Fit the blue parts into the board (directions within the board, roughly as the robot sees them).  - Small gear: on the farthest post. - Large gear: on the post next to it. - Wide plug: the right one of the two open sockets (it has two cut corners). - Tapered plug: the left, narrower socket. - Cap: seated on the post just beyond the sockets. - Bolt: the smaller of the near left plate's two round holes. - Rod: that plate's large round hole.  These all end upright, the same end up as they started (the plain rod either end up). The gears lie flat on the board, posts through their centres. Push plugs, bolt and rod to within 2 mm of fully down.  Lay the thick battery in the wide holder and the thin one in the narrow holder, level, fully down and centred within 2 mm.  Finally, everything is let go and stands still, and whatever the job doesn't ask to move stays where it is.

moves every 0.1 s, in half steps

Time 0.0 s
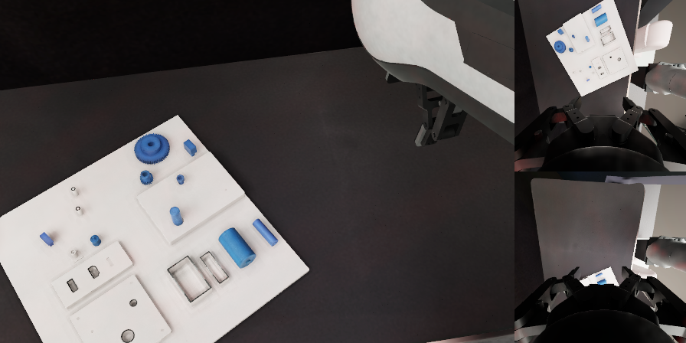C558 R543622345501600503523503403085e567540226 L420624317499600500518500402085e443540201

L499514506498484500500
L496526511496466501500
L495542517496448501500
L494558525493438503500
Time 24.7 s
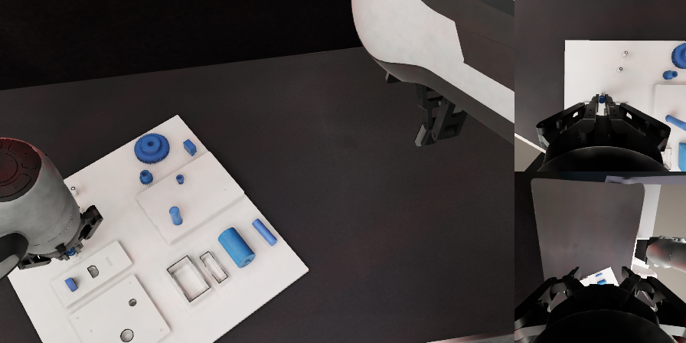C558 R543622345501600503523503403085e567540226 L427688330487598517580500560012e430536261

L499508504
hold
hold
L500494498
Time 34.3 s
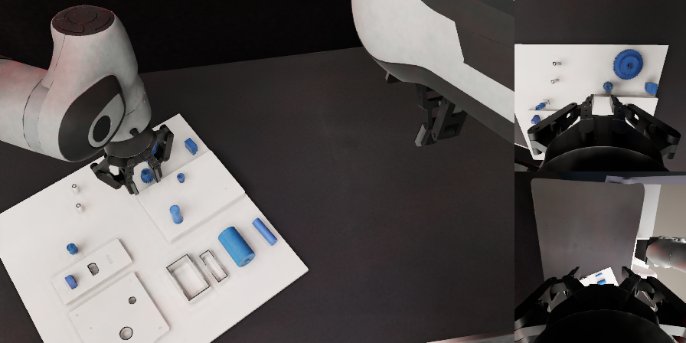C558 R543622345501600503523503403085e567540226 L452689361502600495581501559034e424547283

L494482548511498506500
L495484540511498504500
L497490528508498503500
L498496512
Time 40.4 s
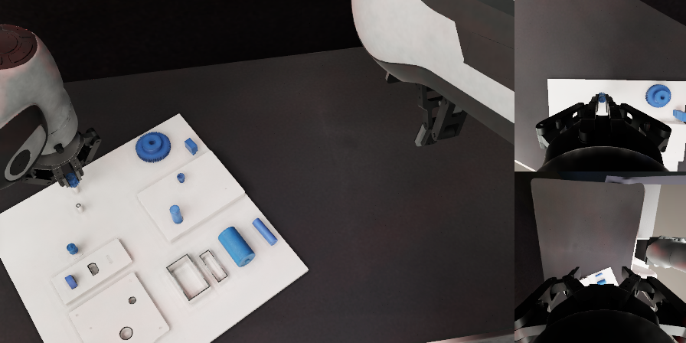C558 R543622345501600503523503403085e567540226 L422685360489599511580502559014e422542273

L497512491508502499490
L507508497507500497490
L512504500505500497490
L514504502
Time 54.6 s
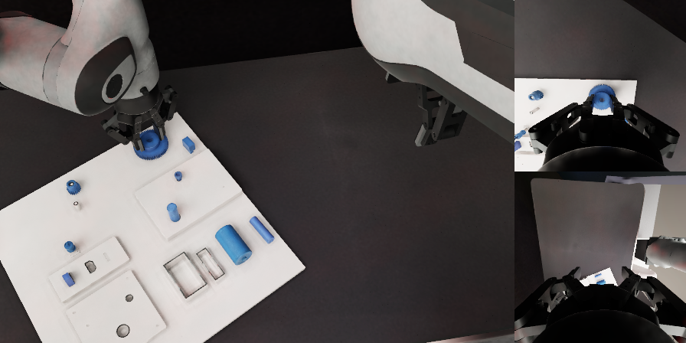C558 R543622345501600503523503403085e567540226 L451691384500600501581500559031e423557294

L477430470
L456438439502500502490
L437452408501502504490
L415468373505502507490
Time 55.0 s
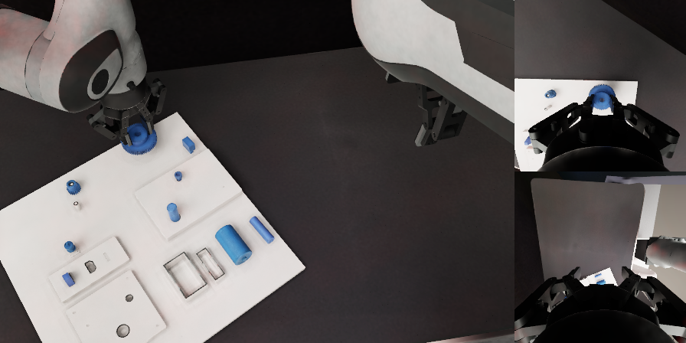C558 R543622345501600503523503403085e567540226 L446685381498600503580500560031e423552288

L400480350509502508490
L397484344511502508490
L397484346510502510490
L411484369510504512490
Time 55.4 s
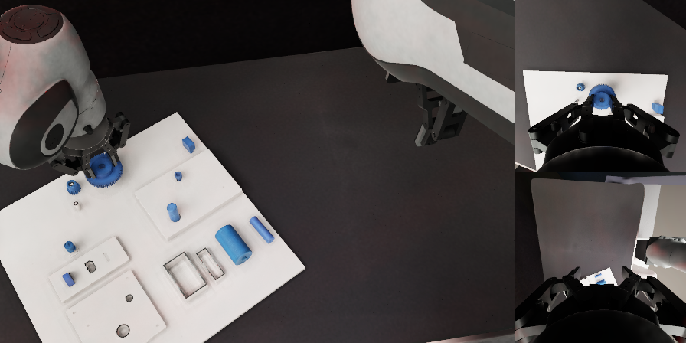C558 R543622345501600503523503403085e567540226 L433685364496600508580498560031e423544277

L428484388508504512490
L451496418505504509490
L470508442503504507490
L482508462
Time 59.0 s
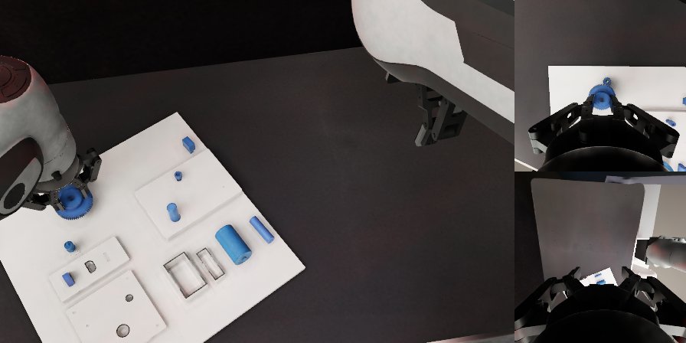C558 R543622345501600503523503403085e567540226 L424687352491599512581500559031e424540271

L502510502
L502510502
L502510500
L502510500
L502510500
L502510500
L502510500
L502510500
L502510500
L500494500
L500480500
L505482495
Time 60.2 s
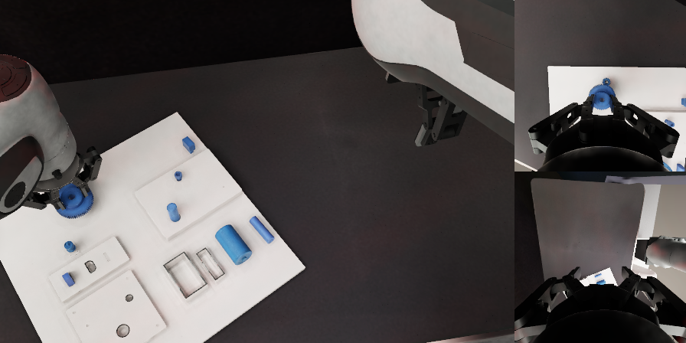C558 R543622345501600503523503403085e567540226 L424687353491599512581500559031e424540271

L508484489
L505488485
L501492484
L499498484
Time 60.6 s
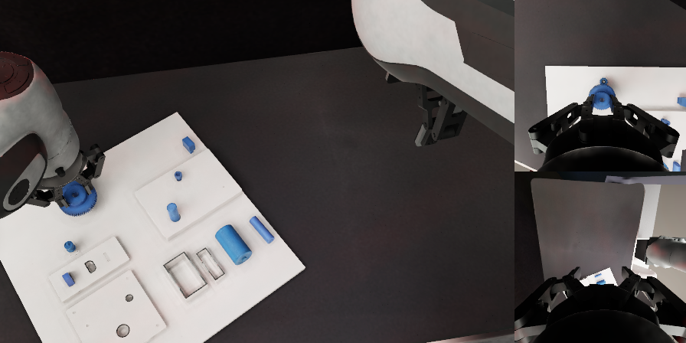C558 R543622345501600503523503403085e567540226 L425686354492599513581499559031e424540271

L497506483
L497508483
L497508485
L496506487
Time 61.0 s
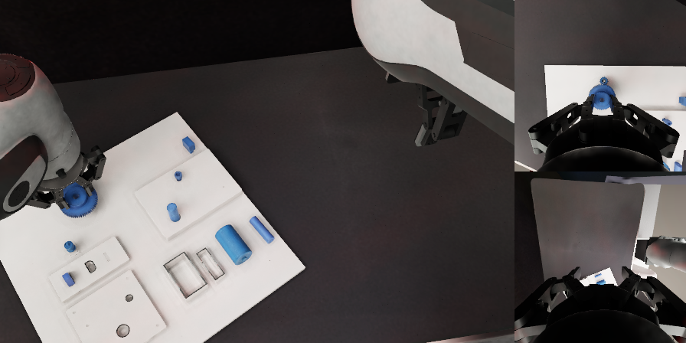C558 R543622345501600503523503403085e567540226 L425687353492599512581499559031e424541271

L494508489
L494508491
L491508492
L491508492
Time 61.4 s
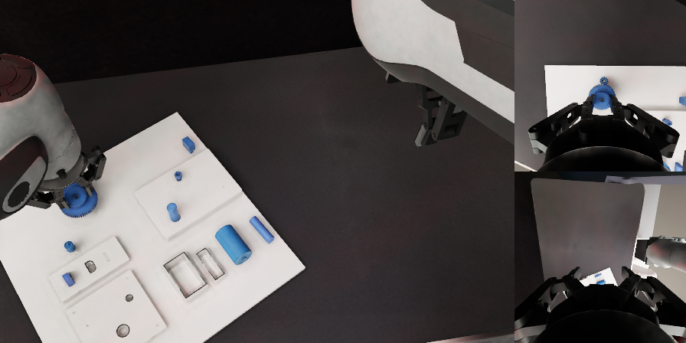C558 R543622345501600503523503403085e567540226 L425687353491599512581500559031e424541271

L491508494
L491508494
L491508494
L491508494
L491508494
L491508494
L491508494
L491508494
L491508494
L491508494
L491508494
L491508494
L491508494
L491508494
L494494497
L500480500
L495480491
L491482480
L488488476
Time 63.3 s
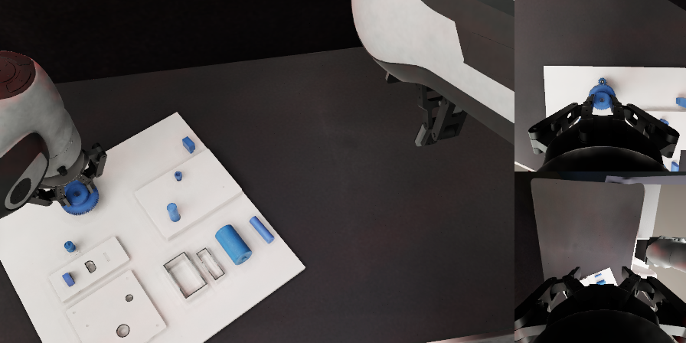C558 R543622345501600503523503403085e567540226 L426686354492599513581499559031e424541271

L488490476
L490490476
L494490477
L494490477
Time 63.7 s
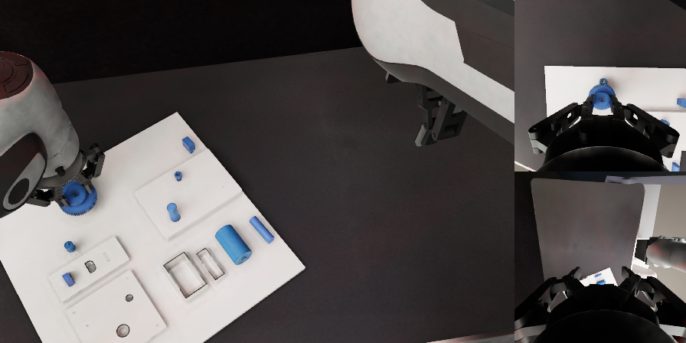C558 R543622345501600503523503403085e567540226 L425687354492599513580499559031e424541271

L494490477
L494488479
L493486483
L494486489
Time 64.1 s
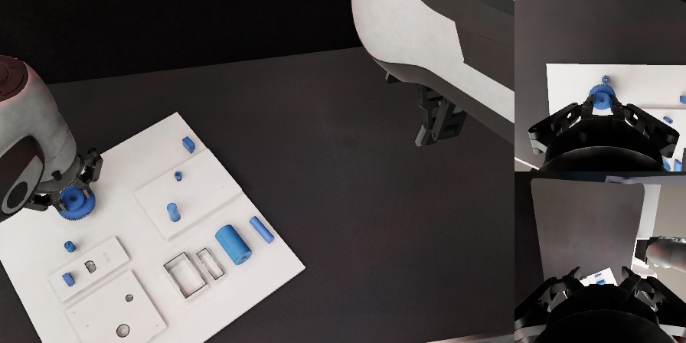C558 R543622345501600503523503403085e567540226 L425686352493599512581499559031e424540270

L497490493
L498494498
hold
hold
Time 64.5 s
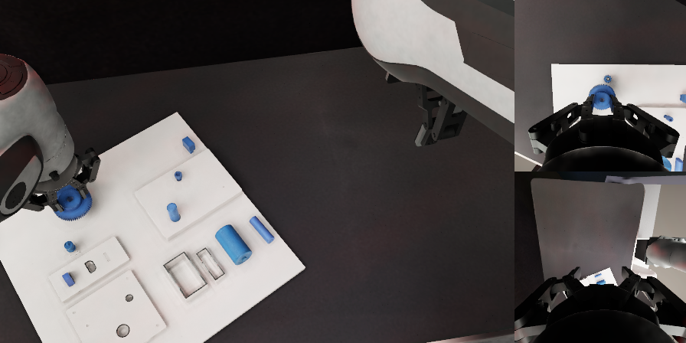C558 R543622345501600503523503403085e567540226 L424685351491599512581500559031e425539268

L502504502
L502504502
L504504503
L504504503
L504504503
L504504503
L504504503
L502512502
L501518504
L501520504
L501520506
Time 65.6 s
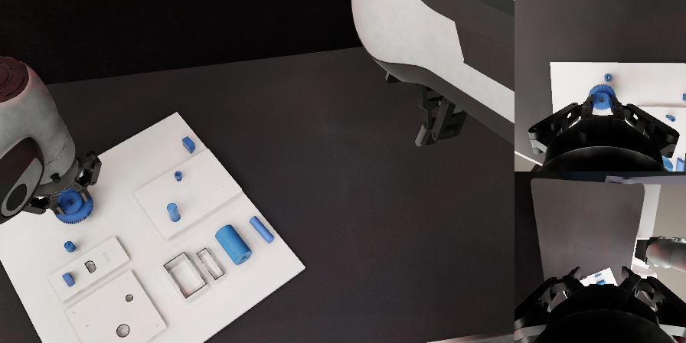C558 R543622345501600503523503403085e567540226 L424686350492599510581501559031e425539269

L498514512
L497510516
L495508519
L494508521
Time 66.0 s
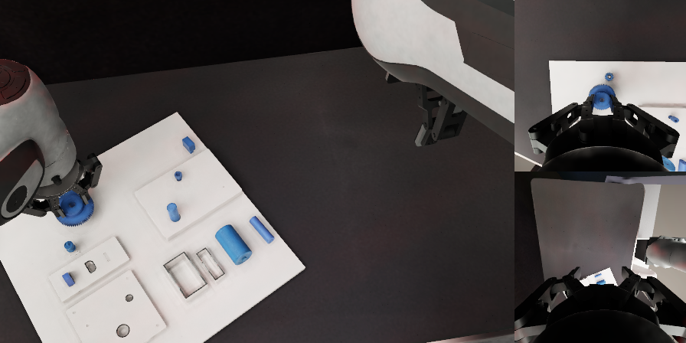C558 R543622345501600503523503403085e567540226 L424687349492599510581501559031e424540270

L495506519
L495506519
L495508517
L495508515
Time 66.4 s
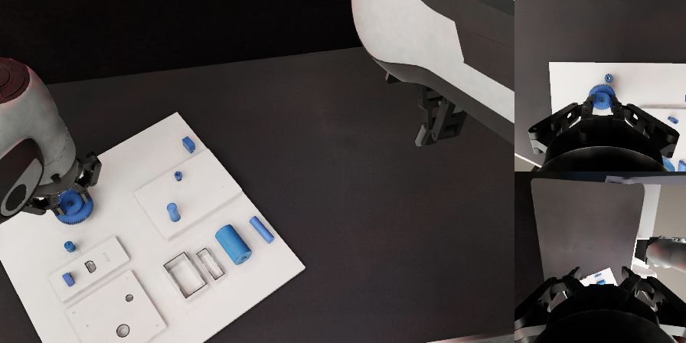C558 R543622345501600503523503403085e567540226 L424687350492599510581501559031e424540270

L495508515
L498508514
L498508514
L498508510
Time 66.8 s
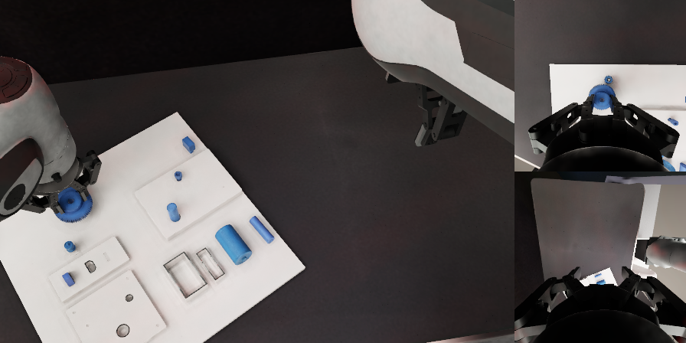C558 R543622345501600503523503403085e567540226 L424687351490599511581501559031e424540270

L501508508
L501508506
L501508506
L501508506
L501508506
L501508506
L501508506
L501508506
L501508506
L501508506
L500494502
L498480498
L504480499
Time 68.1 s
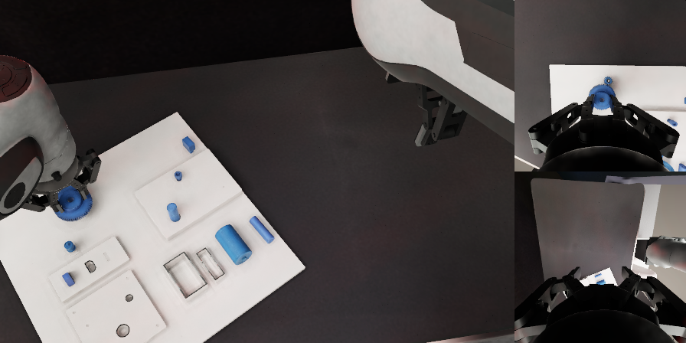C558 R543622345501600503523503403085e567540226 L424687352491599511580501559031e424540271

L511482498
L509486497
L507488495
L503496494
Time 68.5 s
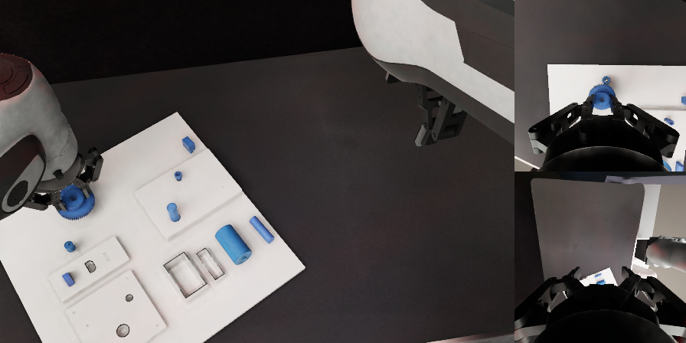C558 R543622345501600503523503403085e567540226 L425687352491599511581500559031e424540271

L501502494
L501506494
L501506496
L502504498
L502504500
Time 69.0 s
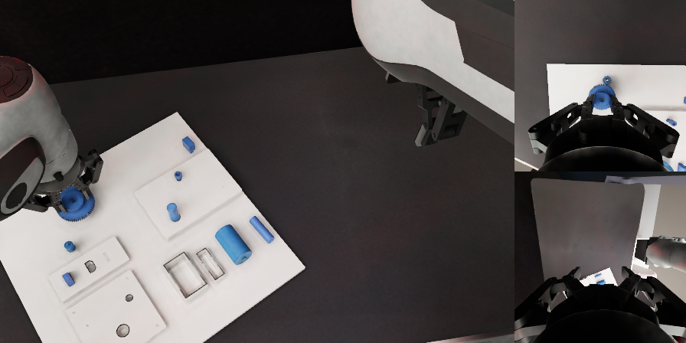C558 R543622345501600503523503403085e567540226 L424688352491599511581501559031e423541271

L500502502
L500502502
L500500502
L499498504
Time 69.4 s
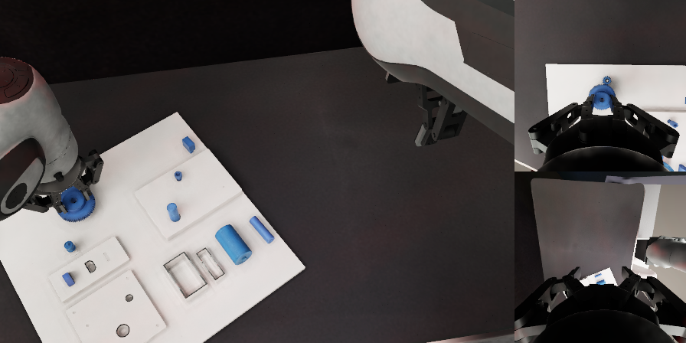C558 R543622345501600503523503403085e567540226 L424689352492599511581500559031e423541272

L499496504
L500496502
L500494502
L500494502
L500494502
L500494502
L500494502
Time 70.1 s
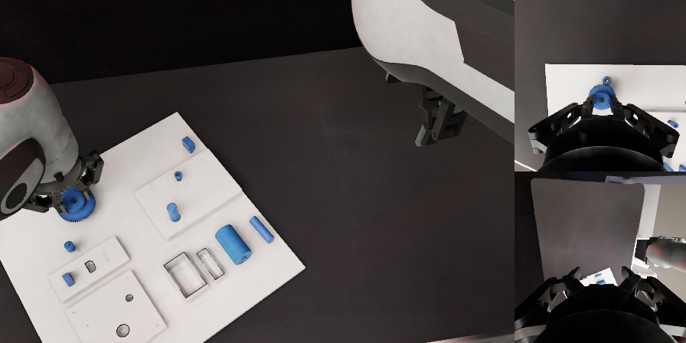C558 R543622345501600503523503403085e567540226 L424689352492599511581500559031e423541272

L500494502
L500494502
L498494502
L498494502
L498494502
L498494502
L501498494498500498490
L504500489497500495490
L504502487493500495490
L504506487489500492490
L504508487487500492490
L504512487485502491490
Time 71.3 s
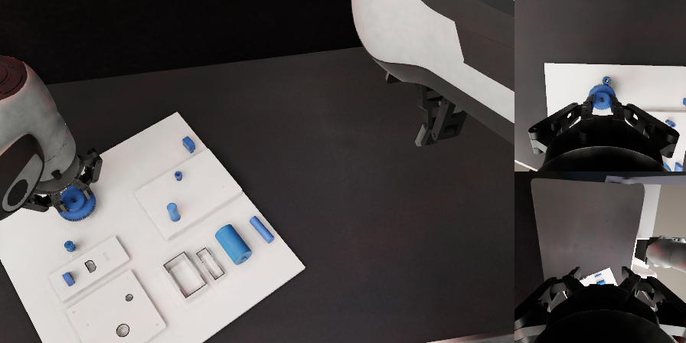C558 R543622345501600503523503403085e567540226 L424689352494599510580499560031e422541272

L504516487483502491490
L506518487481502491490
L506522487482502489490
L506526487482502489490
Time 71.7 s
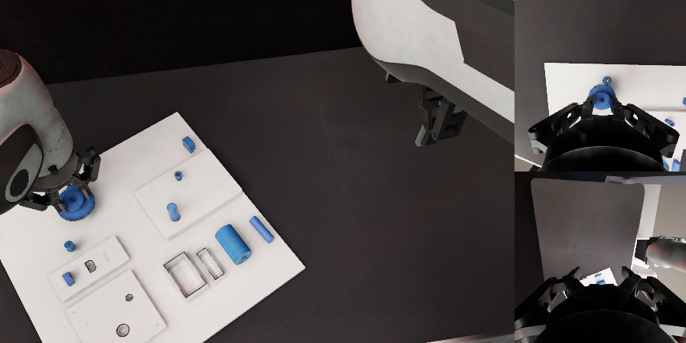C558 R543622345501600503523503403085e567540226 L424688352496600507580499560031e421542272

L506528489484502489490
L506530489485502491490
L506528489487502492490
L506524489487502494490
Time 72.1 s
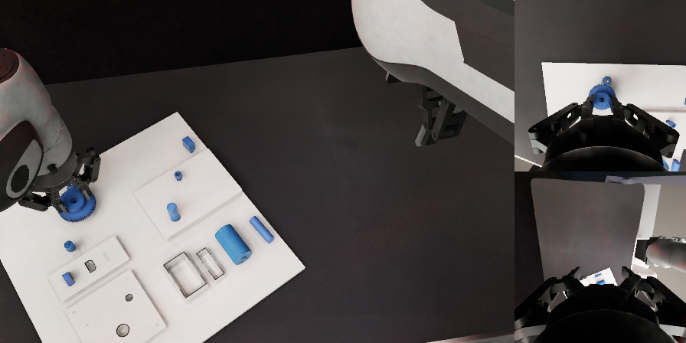C558 R543622345501600503523503403085e567540226 L424690353497600505580499560031e420542273

L506522489489502494490
L506520489489502494490
L506518487489502494490
L506518487489502494490
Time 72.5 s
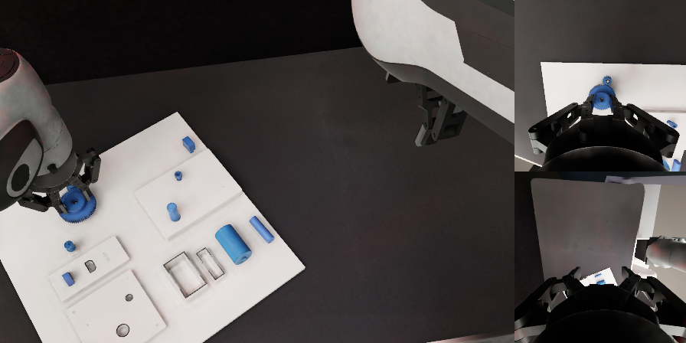C558 R543622345501600503523503403085e567540226 L424690352498600504580499559031e419543274

L506516489491502494490
L506514489493500495490
L506510489494500497490
L506506489
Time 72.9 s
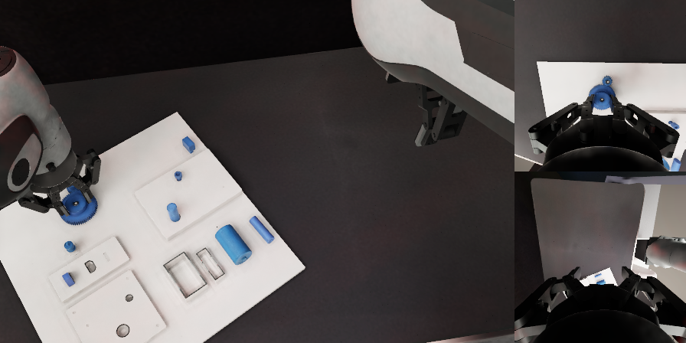C558 R543622345501600503523503403085e567540226 L424692352500600501581499559031e418544275

L506504489
L506504489
L506504489
L506504489
L506504489
L506504489
L506504489
L506504489
L506504489
L506502491498500500514
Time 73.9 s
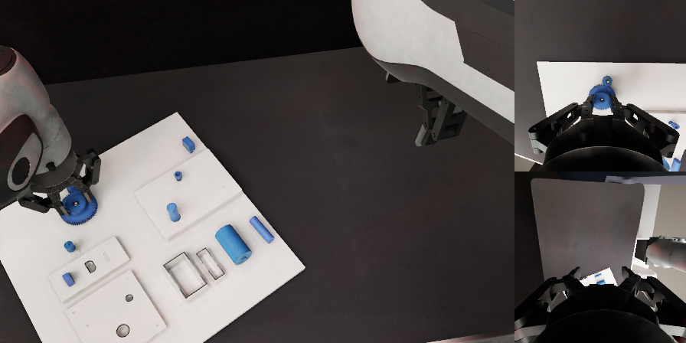C558 R543622345501600503523503403085e567540226 L424692352500600501581499559031e417544275

L503500492498500500514
L503500492498500500514
L503500494498500500513
L499476504502500500505
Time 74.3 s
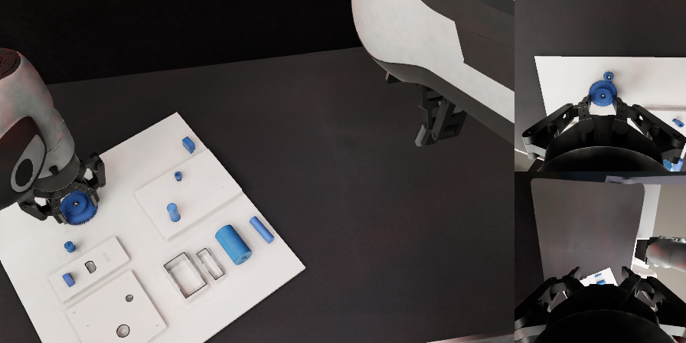C558 R543622345501600503523503403085e567540226 L425693350501600498581501559045e418544275

L496454511
L505434519
L511416528507500505500
L528424548507500505487
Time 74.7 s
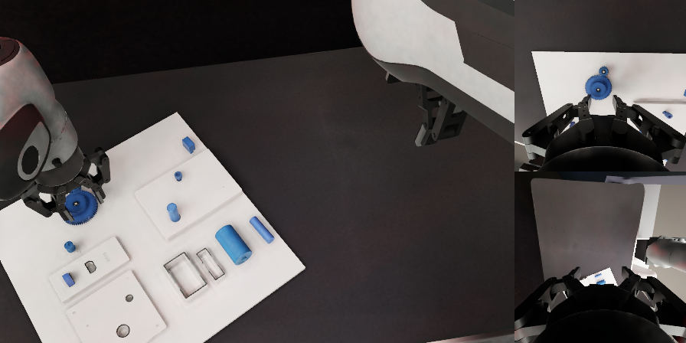C558 R543622345501600503523503403085e567540226 L429689350504600496580499559043e419543273

L543436565507500507487
L574454588505500505491
L601468607
L625478623502498500500
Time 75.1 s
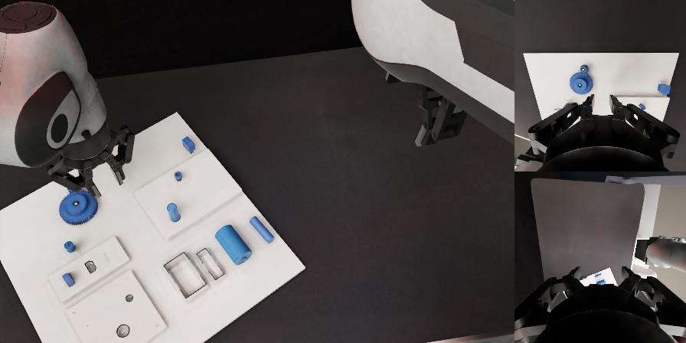C558 R543622345501600503523503403085e567540226 L441683358503600495581500558032e423543275

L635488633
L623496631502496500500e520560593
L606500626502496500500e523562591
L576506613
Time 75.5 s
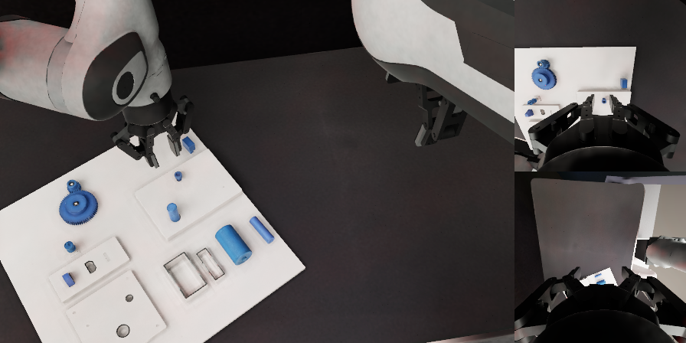C558 R543622345501600503523503403085e567540226 L463682370505600493582500557032e426549285

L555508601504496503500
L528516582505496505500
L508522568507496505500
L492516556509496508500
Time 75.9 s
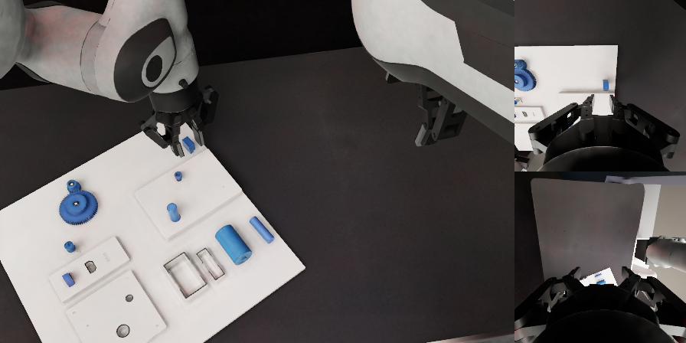C558 R543622345501600503523503403085e567540226 L470685376507599490582500558032e427555293

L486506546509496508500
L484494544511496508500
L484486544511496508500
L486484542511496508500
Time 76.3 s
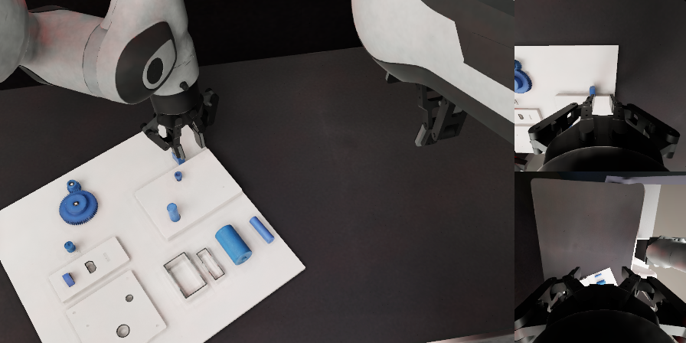C558 R543622345501600503523503403085e567540226 L470687377507599490581500558032e427557294

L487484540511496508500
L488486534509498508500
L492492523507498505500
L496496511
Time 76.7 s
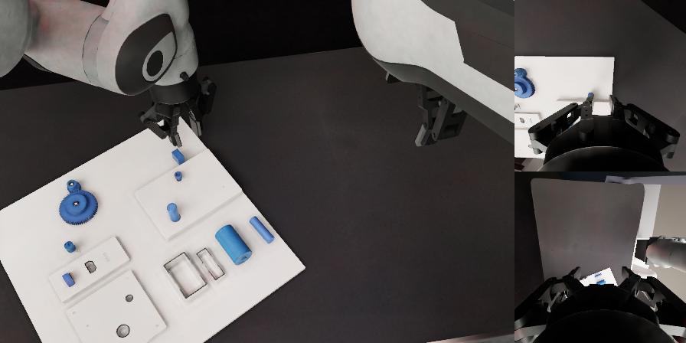C558 R543622345501600503523503403085e567540226 L468685382504600494581500559032e428557295

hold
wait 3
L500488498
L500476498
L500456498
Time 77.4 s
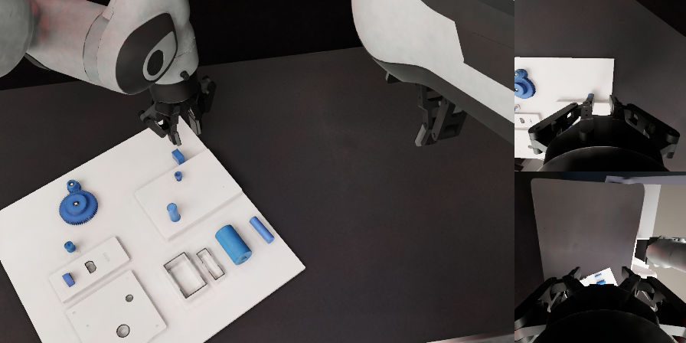C558 R543622345501600503523503403085e567540226 L468685383503600495580500559032e428556294

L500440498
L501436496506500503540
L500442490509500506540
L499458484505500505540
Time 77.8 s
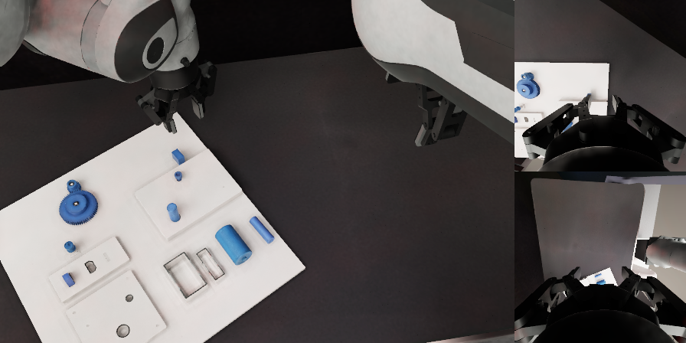C558 R543622345501600503523503403085e567540226 L469678385502600499581499559049e429554292

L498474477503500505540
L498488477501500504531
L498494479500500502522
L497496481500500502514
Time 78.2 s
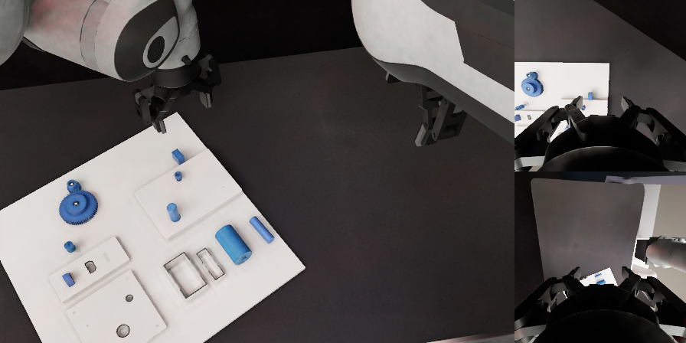C558 R543622345501600503523503403085e567540226 L468676384501600500581500559082e430552290

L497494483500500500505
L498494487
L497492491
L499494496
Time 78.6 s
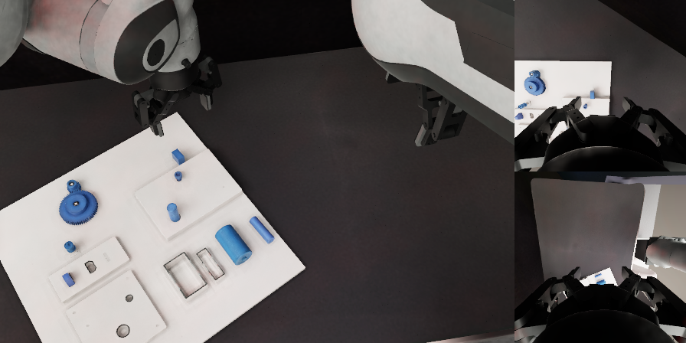C558 R543622345501600503523503403085e567540226 L468676383500600500581500559085e430551289

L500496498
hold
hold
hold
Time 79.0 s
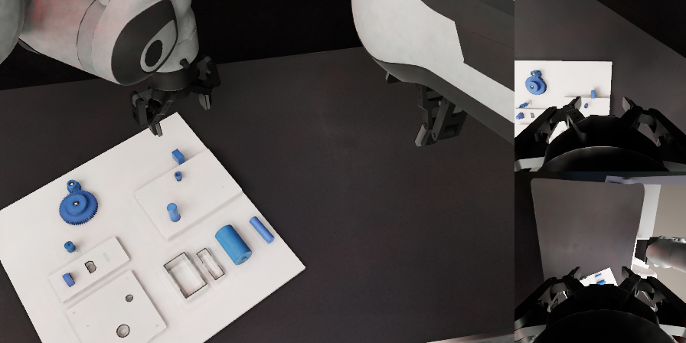C558 R543622345501600503523503403085e567540226 L468675382500600500581500559085e430550288

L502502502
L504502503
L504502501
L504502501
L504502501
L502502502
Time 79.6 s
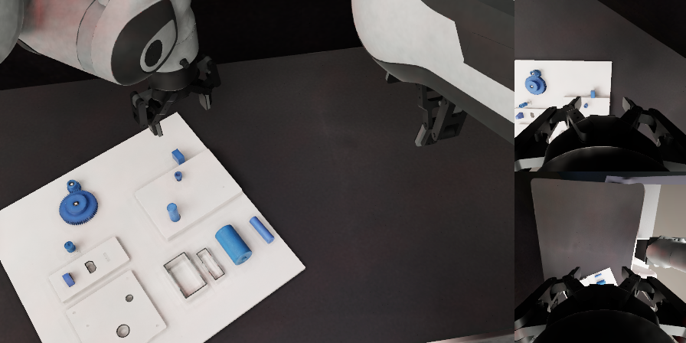C558 R543622345501600503523503403085e567540226 L468675382500600500580500559085e430550288

L502502502
hold
L494504489496500497460
L486504475493498495460
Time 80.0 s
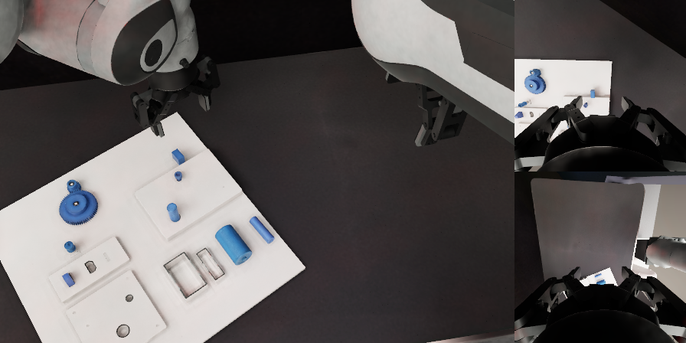C558 R543622345501600503523503403085e567540226 L468675382501600500580499560076e430550288

L478512464491496494460
L471520454489496494461
L476534461492498497471
L484546473496500499480
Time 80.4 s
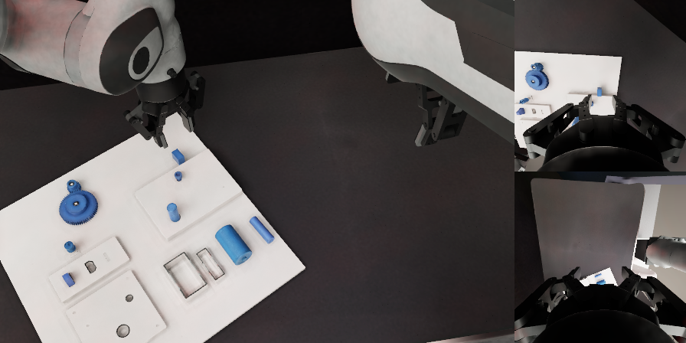C558 R543622345501600503523503403085e567540226 L465679377504600495578500563039e428551288

L495546485498502500489
L499546494
L498534500
L495524505
